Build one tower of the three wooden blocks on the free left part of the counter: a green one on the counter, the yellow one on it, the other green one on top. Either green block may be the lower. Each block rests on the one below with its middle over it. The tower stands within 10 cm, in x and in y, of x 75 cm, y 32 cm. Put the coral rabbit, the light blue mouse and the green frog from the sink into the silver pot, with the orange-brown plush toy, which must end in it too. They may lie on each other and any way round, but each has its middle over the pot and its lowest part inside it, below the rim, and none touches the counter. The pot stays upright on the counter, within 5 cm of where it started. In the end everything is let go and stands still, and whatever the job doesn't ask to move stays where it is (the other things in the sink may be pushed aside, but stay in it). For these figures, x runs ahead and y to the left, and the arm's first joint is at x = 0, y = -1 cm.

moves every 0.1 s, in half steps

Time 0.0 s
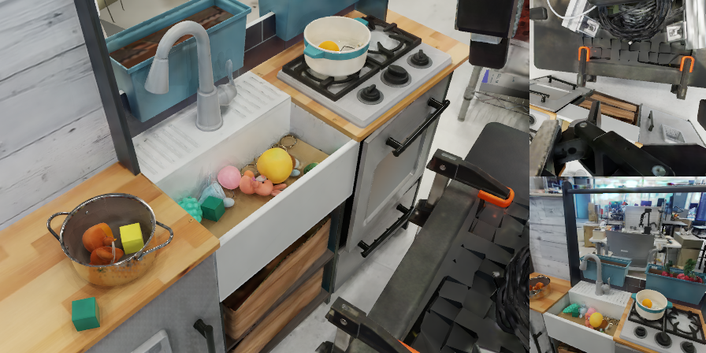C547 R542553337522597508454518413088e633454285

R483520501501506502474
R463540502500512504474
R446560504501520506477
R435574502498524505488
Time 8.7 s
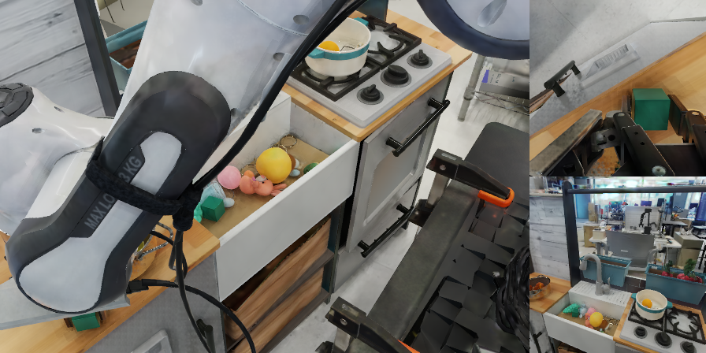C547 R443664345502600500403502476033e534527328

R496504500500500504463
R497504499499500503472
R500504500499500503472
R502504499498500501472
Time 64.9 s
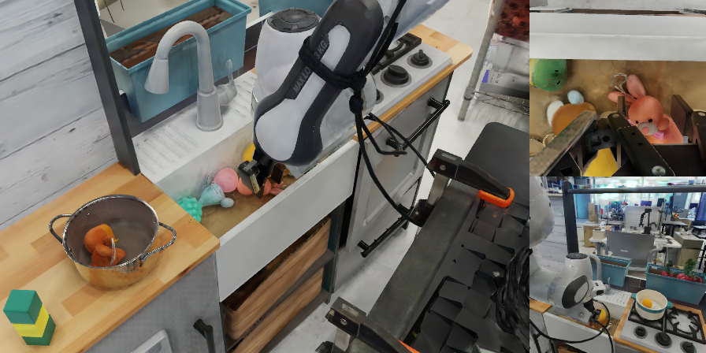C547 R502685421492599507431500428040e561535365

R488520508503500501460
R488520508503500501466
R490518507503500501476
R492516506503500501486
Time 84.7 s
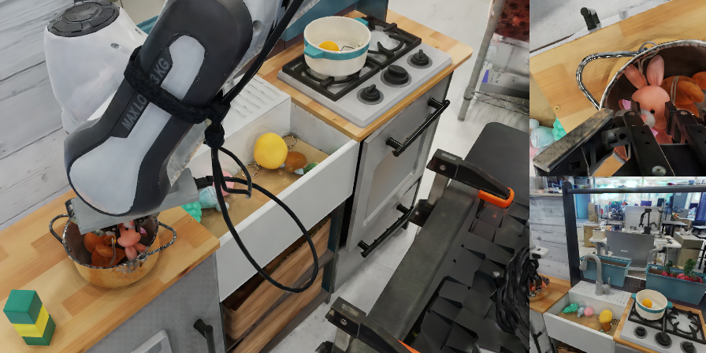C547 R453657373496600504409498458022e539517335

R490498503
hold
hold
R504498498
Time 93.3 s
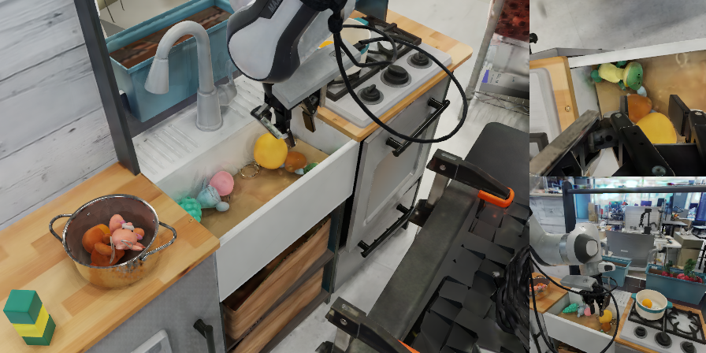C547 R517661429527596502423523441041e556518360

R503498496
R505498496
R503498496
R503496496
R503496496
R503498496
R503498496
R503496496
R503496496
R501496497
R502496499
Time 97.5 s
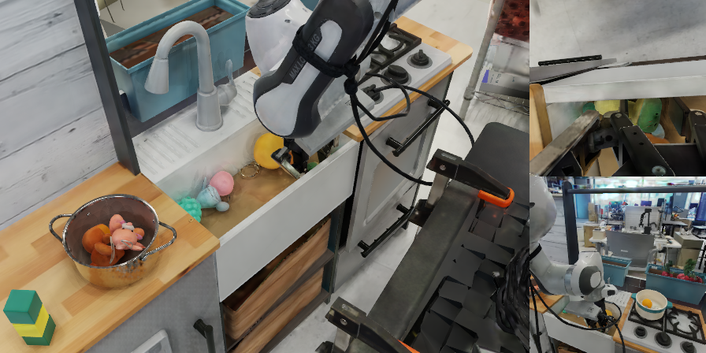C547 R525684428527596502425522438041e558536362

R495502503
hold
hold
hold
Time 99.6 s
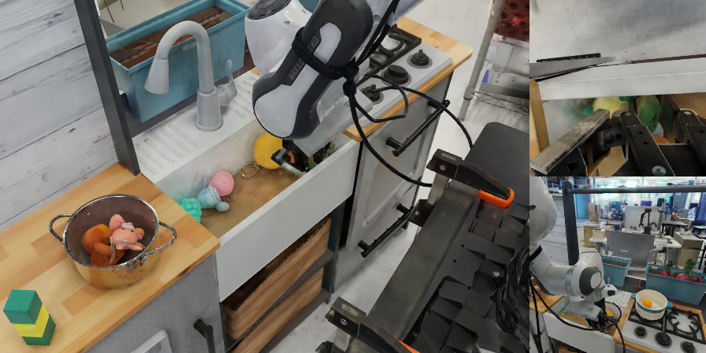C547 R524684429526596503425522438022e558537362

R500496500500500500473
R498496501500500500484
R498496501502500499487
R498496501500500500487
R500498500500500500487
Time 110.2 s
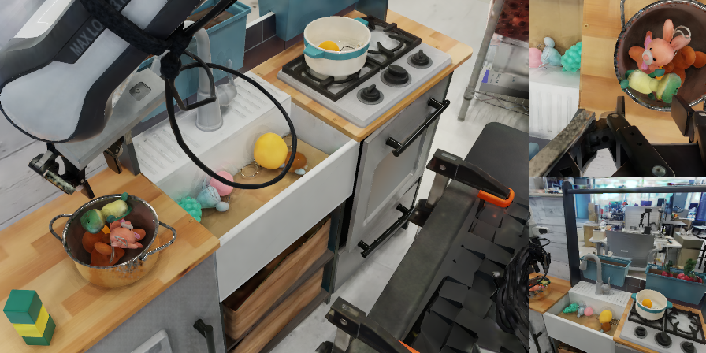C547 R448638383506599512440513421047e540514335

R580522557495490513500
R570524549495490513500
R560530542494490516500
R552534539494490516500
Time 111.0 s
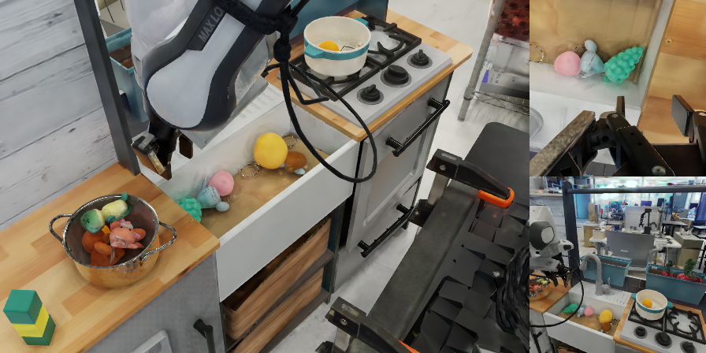C547 R469650401492599511445505417047e549511349

R526564536495490518500
R520564533495492518500
R512556530497492517500
R505546524498494514500
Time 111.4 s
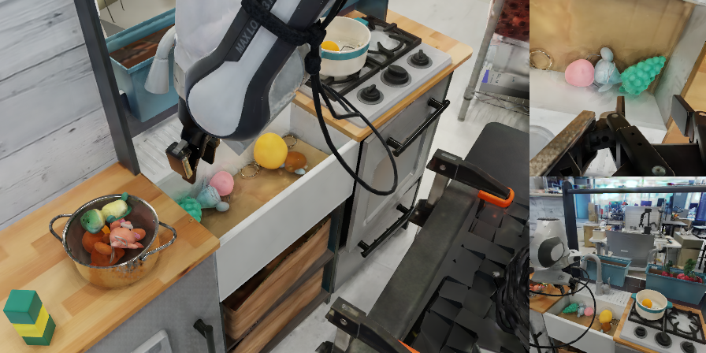C547 R476659407486599509448501415047e553515356

R495534518497494512500
R490528516498496510500
R487522515498496510500
R485520516498496510500
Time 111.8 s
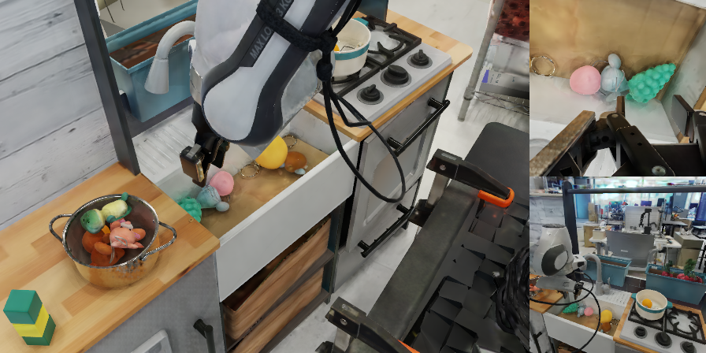C547 R479663408484598508450499414047e556518359

R484520517500496509500
R484522519500498509500
R483522519501498511500
R482522518501498511500
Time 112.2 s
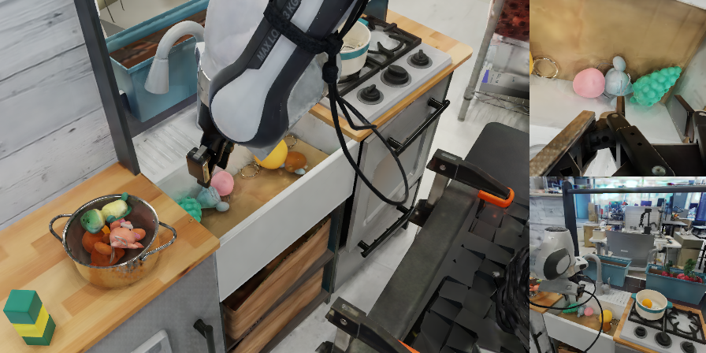C547 R480665409482598508450498413047e557520360

R479516517500498509500
R477512513499498507500
R475508512499498507500
R474506510499500507500
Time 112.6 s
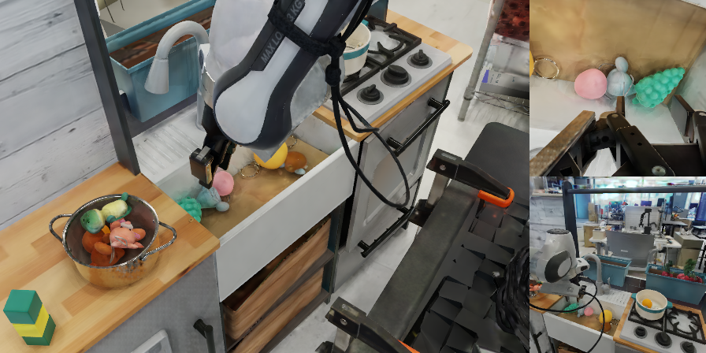C547 R480666410481598508451497413047e558521361

R476506509499500507500
R477508509
R480508509
R486506509
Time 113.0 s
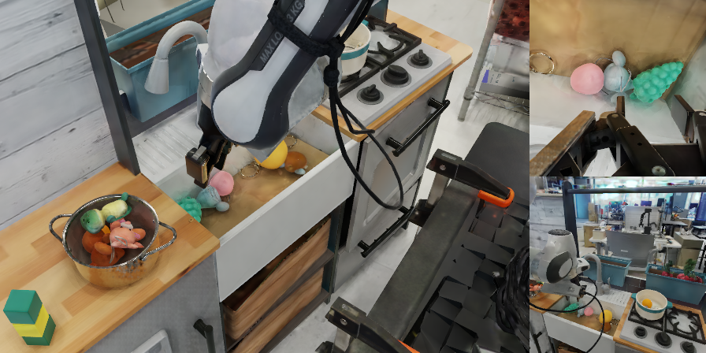C547 R478666411478597507451496413047e558523362

R492504506
R496502502
hold
hold
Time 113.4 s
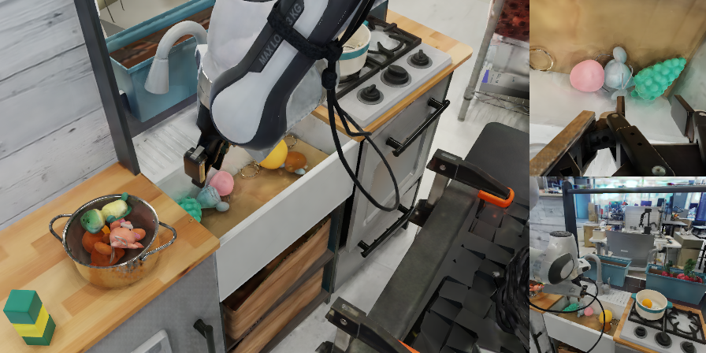C547 R477667412477597507451495413047e559525363

R501496497
R502496499
R502496499
R502496499
R502496499
R502496499
R502496499
R502496499
R504496498
R502496499
R504498498
R504498498
R504498498
R504498498
R503518505501500497487
R502538514502500495487
R502560523504500494490
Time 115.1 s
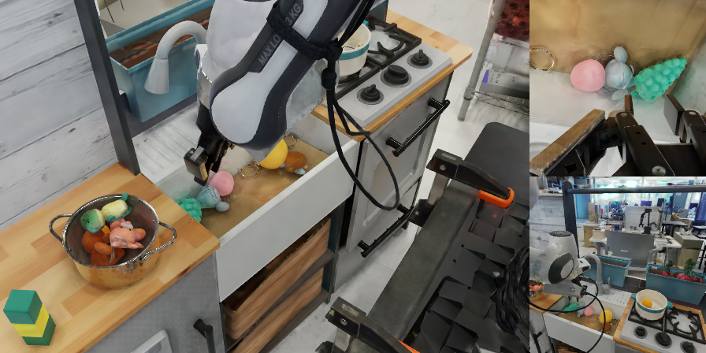C547 R478667412478597508451496413033e558525362

R499574529504500494500
R493580532
R490576529
R488568526
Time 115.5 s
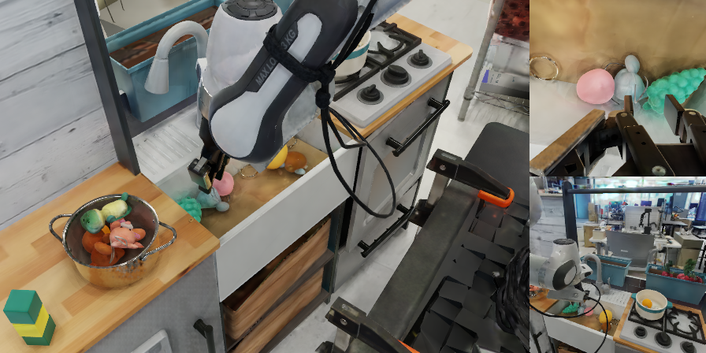C547 R478675414480598508451498413033e558533362

R489558523
R489546519
R490540516
R489538514
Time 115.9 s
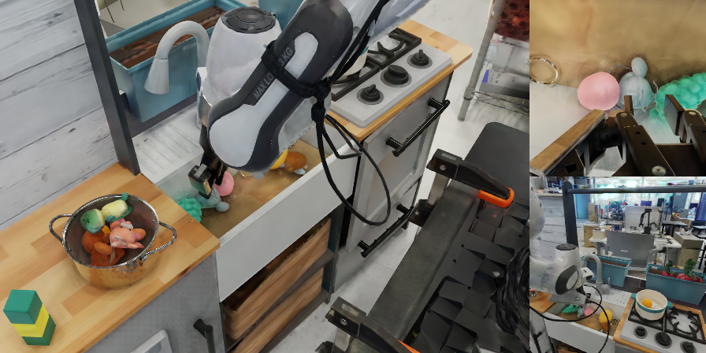C547 R478679416480598509451498413033e557539361

R490538511
R492538511
R494540510
R495534509
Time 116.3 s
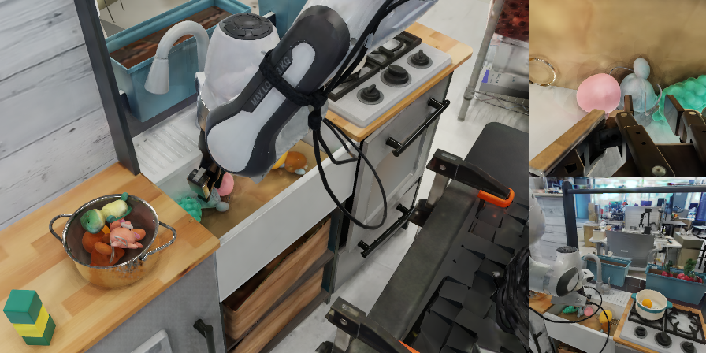C547 R477682416480598509452498412033e557542361

R495528507
R495522507
R495520507
R496518506
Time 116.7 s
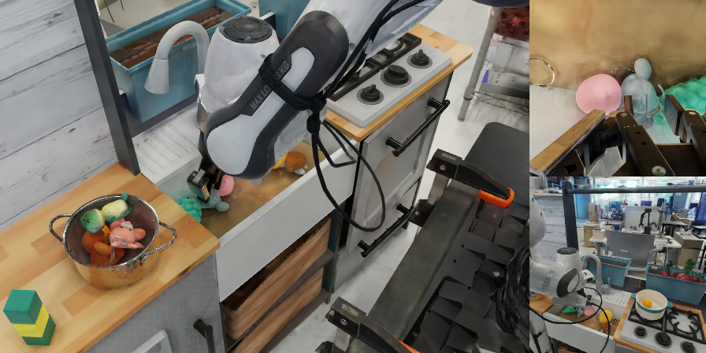C547 R477683416480598509452499412033e557543361

R498518505
R496516506
R496512506
R494504505
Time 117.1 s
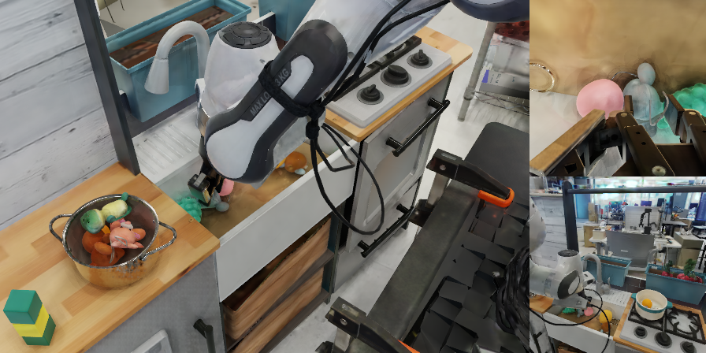C547 R477685417481598509451499413033e558546360

R495500503
R496496502
R497496499
hold
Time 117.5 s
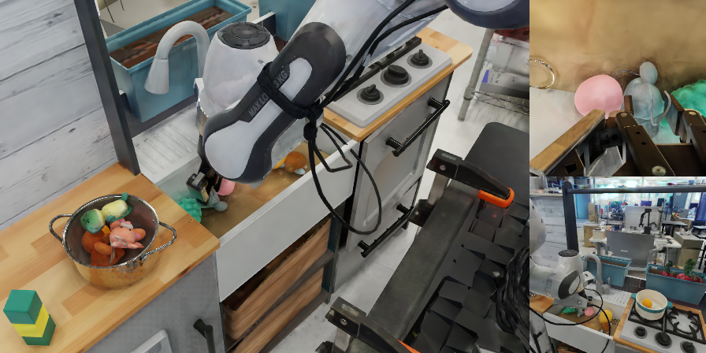C547 R476686418481598510451499413033e557547360

R501498497
R503498496
R503498496
R503498496
R503498496
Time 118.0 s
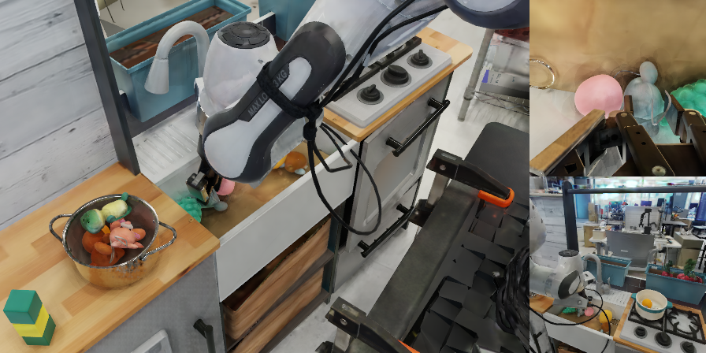C547 R476685418480598510451499413033e557547360

R503498496
R503498496
R503498496
R503498496
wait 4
R500496500
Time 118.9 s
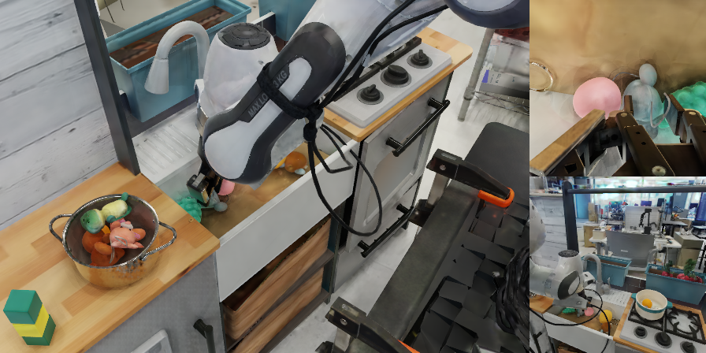C547 R477686417481598509451498413033e557547360

R501498502502500499515
R502502504502500499515
R502512504502500499512
R503520505
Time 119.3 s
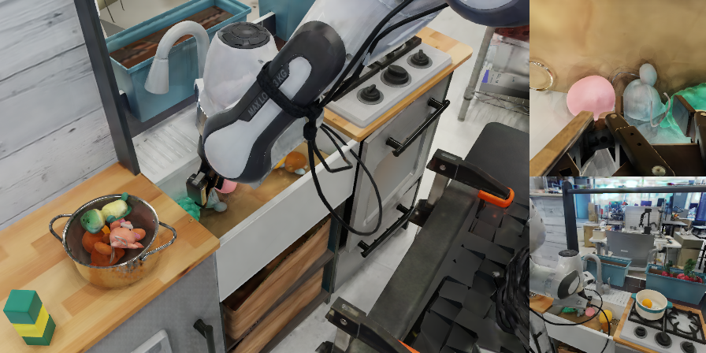C547 R477686417481598509451498413049e557547360

R503520505
R499526507501500502500
R497530508499500503500
R494530510498500505500
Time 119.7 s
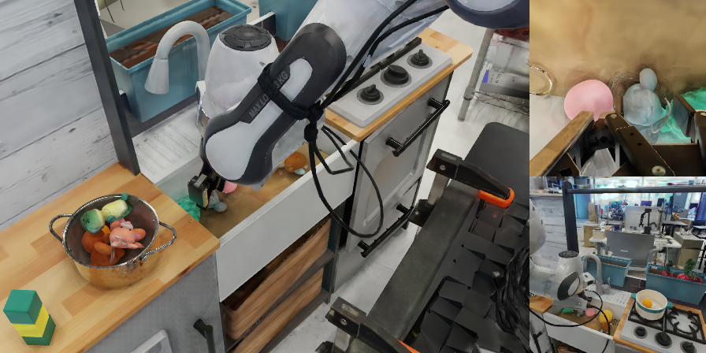C547 R477687416481598508452498413049e558548360

R490532511
R489534514
R489534514
R489528514
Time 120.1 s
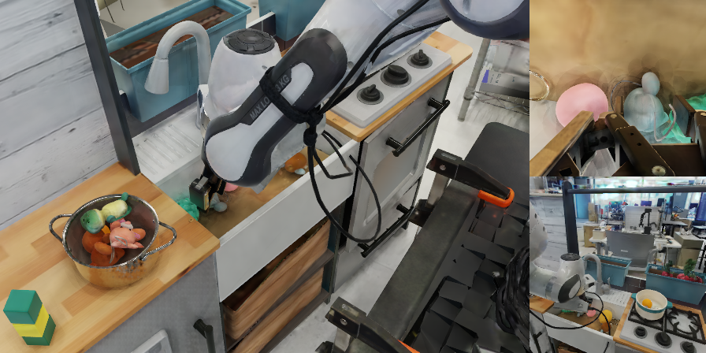C547 R477689417479598507452496412049e559550360

R488524512
R490518511
R490516511
R490516511
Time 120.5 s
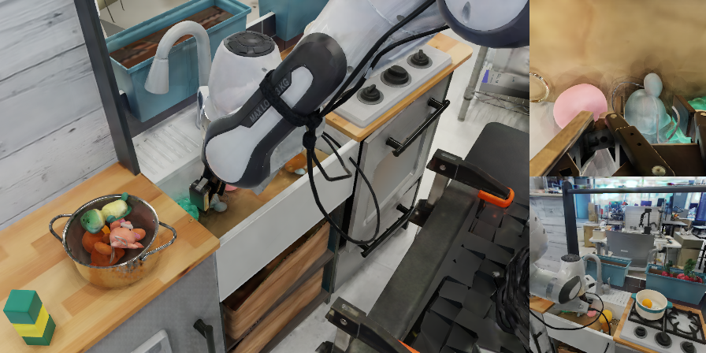C547 R477690417479598507452496412049e559552359

R491516509
R490512511
R488504517
R490502516
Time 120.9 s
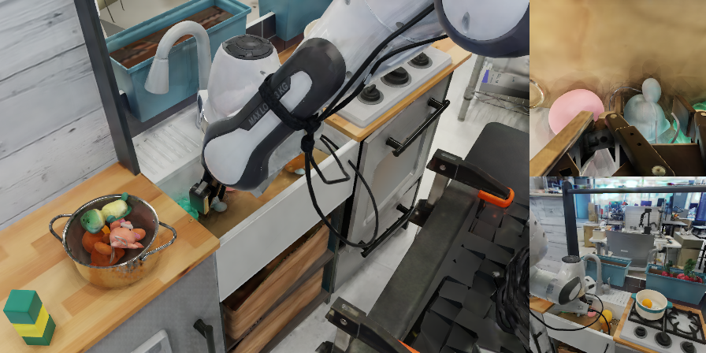C547 R477691416480598506452495412049e559554359

R490502516
R490502516
R490502516
R492496515
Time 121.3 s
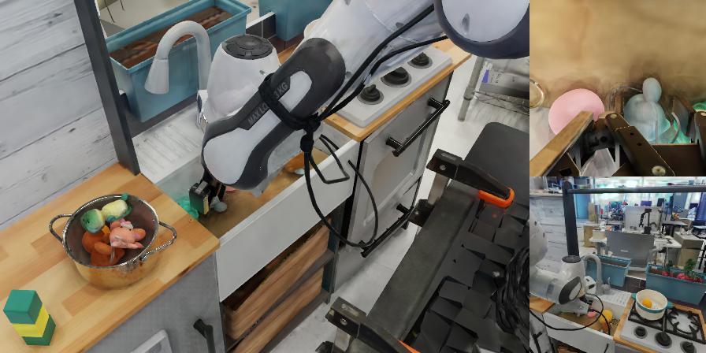C547 R477691416480598506452495412049e559554359

R494490516505502502500
R494490516505502502500
R494492516505502502500
R494496516505502502500
R494500516505502502500
R494500516505502502500
R494500516505502502500
R494500516505502502500
R494500516505502502500
R494500516505502502500
R494500516505502502500
R494500516505502502500
R494500516505502502500
R498492519505502502500
R502486523505502502500
R500486524505502502500
R499488525505502502500
R498490523505502502500
R498492523
R497496521
R496498520
R496498520
R496498520
R496498520
R496498520
R496498520
R496498520
R496498520
R496498520
R497486517
R497474512
R499474512
R499474512
R499474512
R499474512
R499474512
R499474512
R500478509
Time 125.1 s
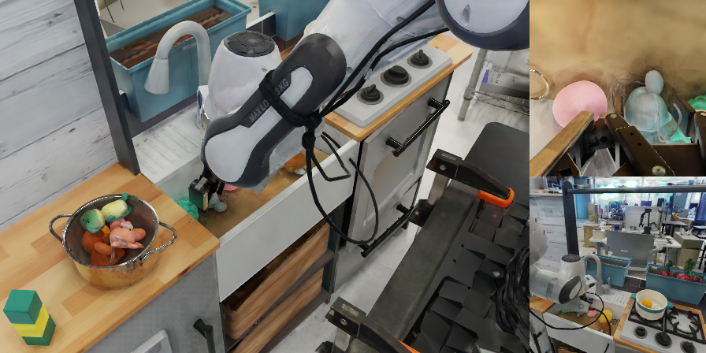C547 R476689418479597508452496412049e559552360

R502488504
R504498500
R505506497
R506508499
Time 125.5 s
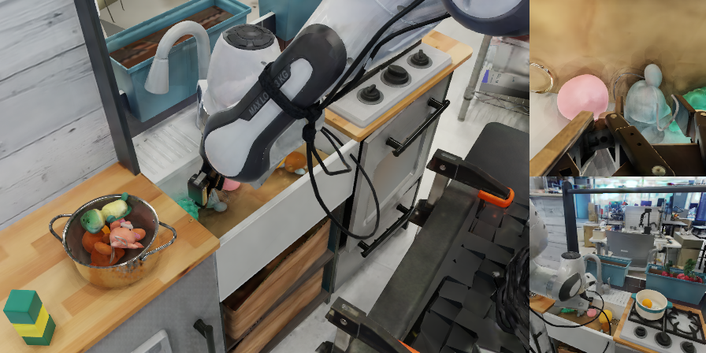C547 R477687418479597508451497413049e559550360

R502508499
R498504501
R496502502
R496502502
R496502502
R497502504
R497502504
R497502504
R497502504
R497502504
R497502504
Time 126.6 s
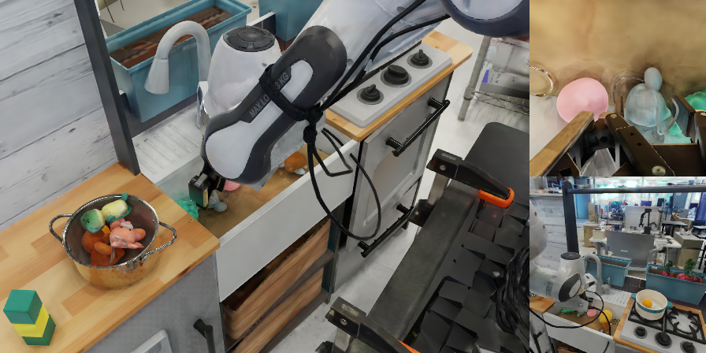C547 R477688418479598508451497413049e559550360

R499504503
R499504503
R500504500
hold
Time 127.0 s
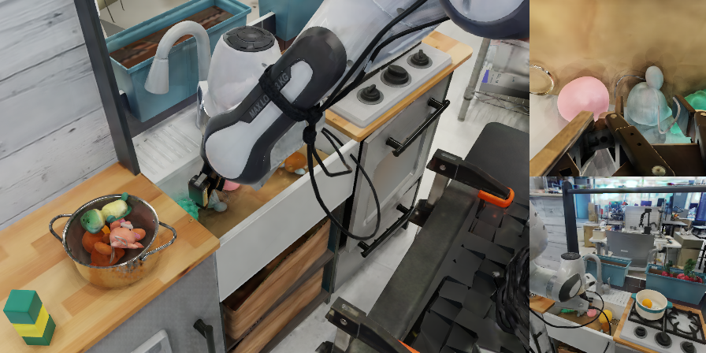C547 R477688418479597508451497413049e559550360

hold
hold
R498506501
R497510504
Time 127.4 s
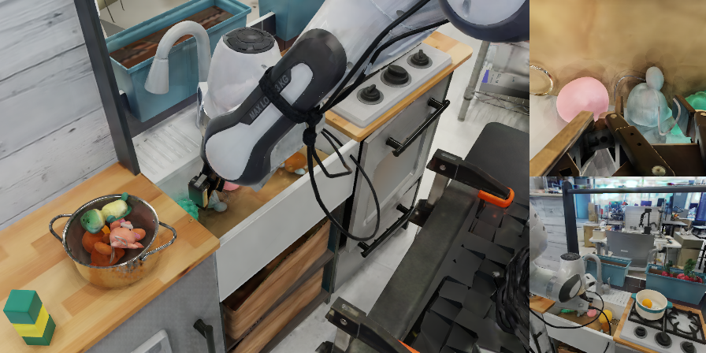C547 R477688418479597509451497413049e559551360

R496516502
R498518501
R498520501
R500514500
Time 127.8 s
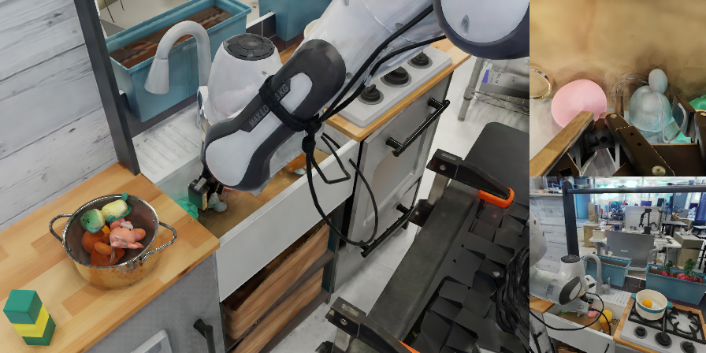C547 R476691418479597509451498413049e559554359

R500508500
hold
hold
hold
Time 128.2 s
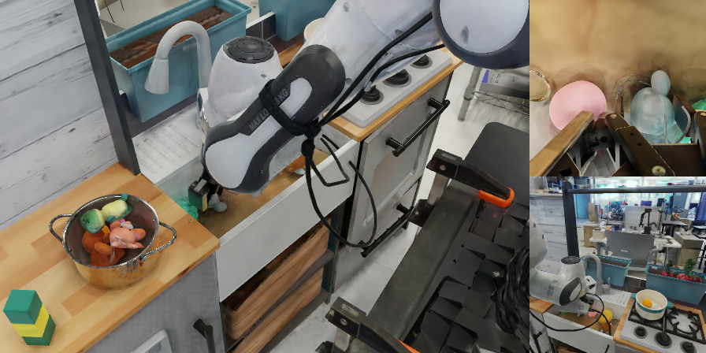C547 R476691419479597509451498413049e559555358

hold
hold
hold
R500500496498500501460
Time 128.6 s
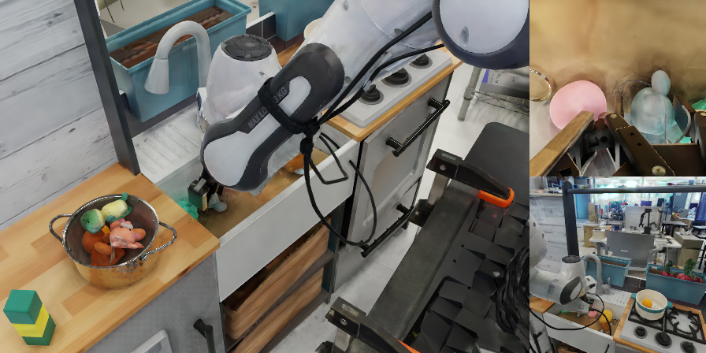C547 R476691419480598509451498413047e559555358

R498500496498500501460
R498500496498500501460
R502502499498500501466
R504502500498500501472
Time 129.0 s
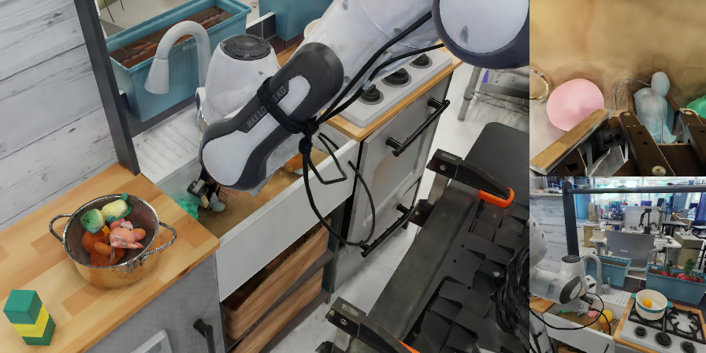C547 R476691418479597508451497413029e559555358

R504502498498500501472
R504502498498500501472
hold
hold
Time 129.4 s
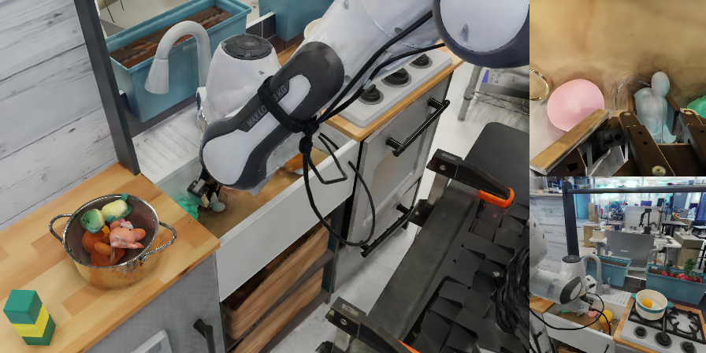C547 R476691418479597508451497413029e559555358

hold
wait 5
R508496494
R513492489
R518478487
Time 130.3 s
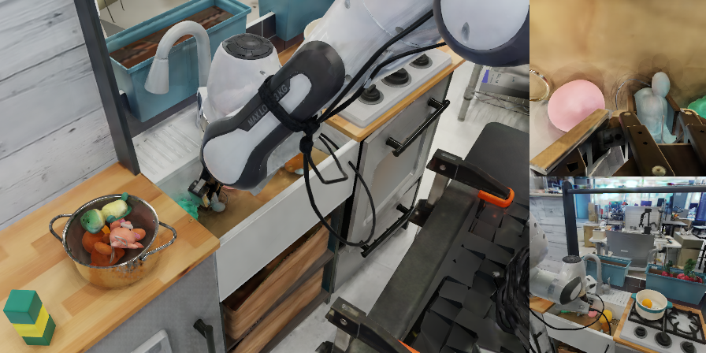C547 R476691418479597508451496413028e559555359

R524464482
R529440477
R532416478
R529384482
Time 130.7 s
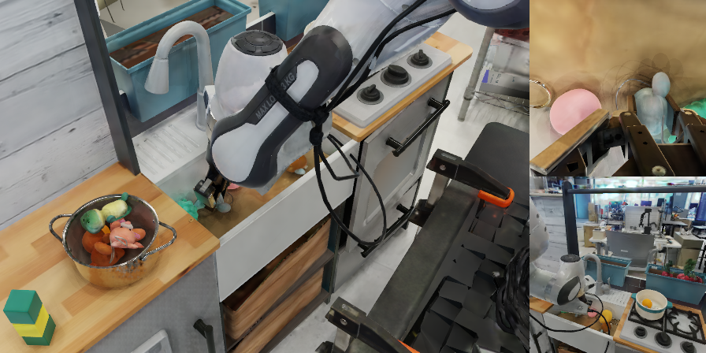C547 R479687416478597507451495413028e560546361

R531360485
R532332484
R531364485
R533354482
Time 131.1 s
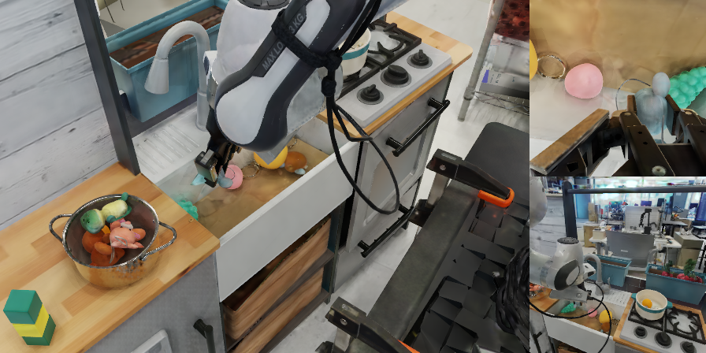C547 R480670415478597506453495412028e560528364

R520350464502506499490
R504336447502510499490
R499368452502510499490
R476376432500514500490
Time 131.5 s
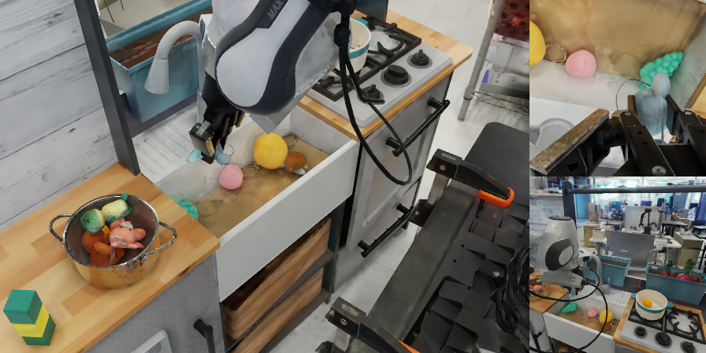C547 R480653411479597507452495413028e561512362

R457388414497520499490
R447404408496522497490
R442416410498522496490
R447426421498520496490
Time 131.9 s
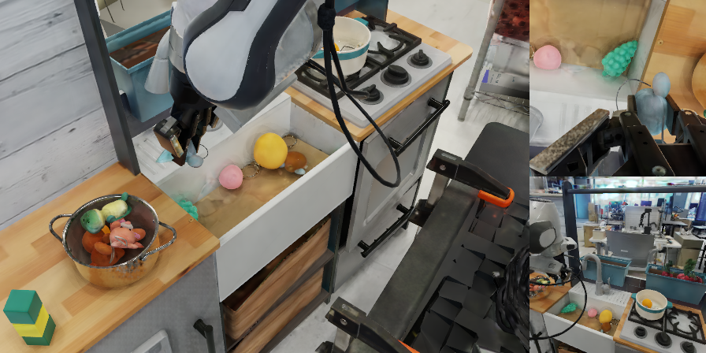C547 R470643398479598505446493416028e557502355

R466442448501518497490
R466452452501518497490
R463458451501518497490
R453460443500520496490
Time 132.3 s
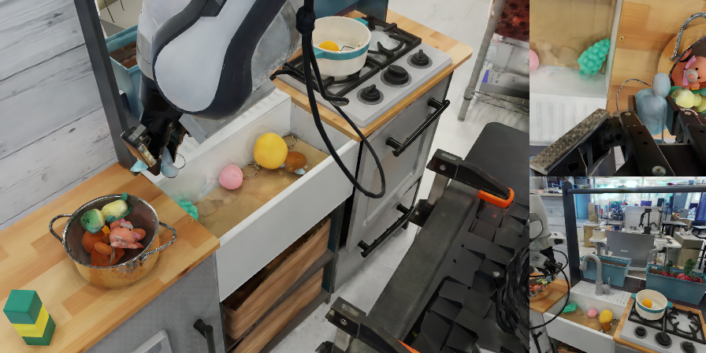C547 R464639389480598505441492419028e553499348

R456462450501518497490
R447464450501518497490
R443468450500518500490
R434472445500518500490
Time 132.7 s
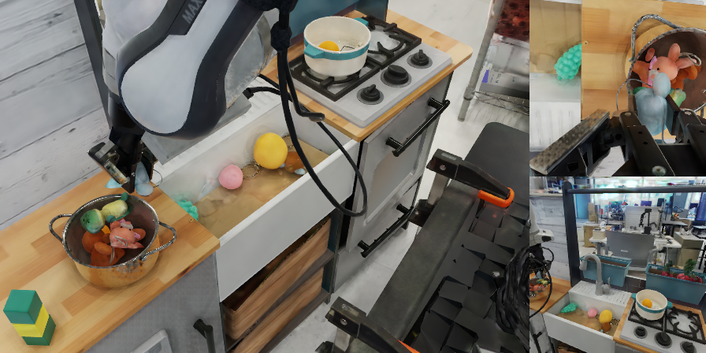C547 R457637379481598505437491423028e549499342

R443476459500516500490
R440492458502516499490
R438508459502518499490
R445514469502516499490
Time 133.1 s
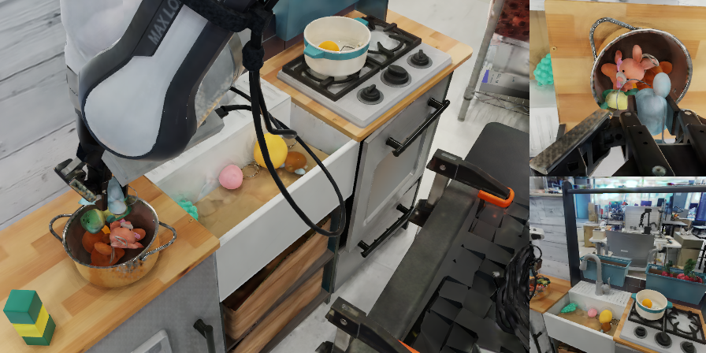C547 R451637371482598504433491426028e546500338

R456534481503514501490
R466544499503510501490
R477548511503508501490
R476536516504508503490
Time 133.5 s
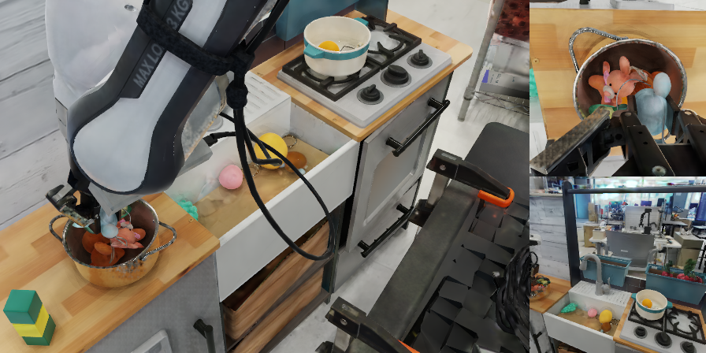C547 R449644368484599504432492427027e542505336

R476528516504508505490
R475520512504508505490
R474514510503506505490
R473512508503506507490
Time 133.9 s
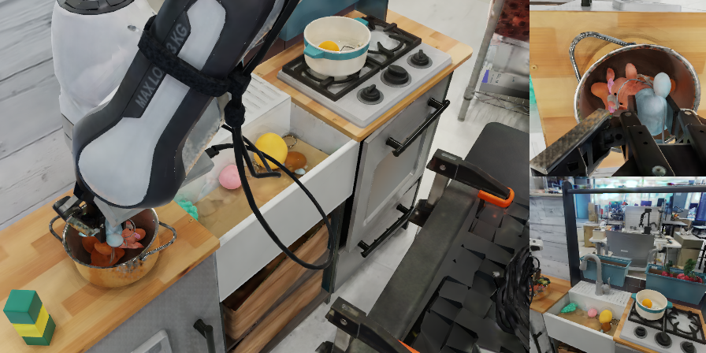C547 R449649368485599504431492428027e541509336

R473510508503506507490
R475508508503506507490
R477506507505506506490
R479504508505506506490
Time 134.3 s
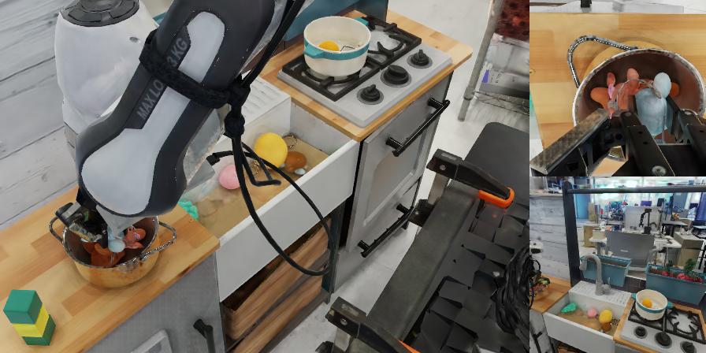C547 R449652368485599504431492428027e541512337

R479500508505506506490
R477494509505506506490
R477492509505506506490
R477490509505506506490
R477490509505506506490
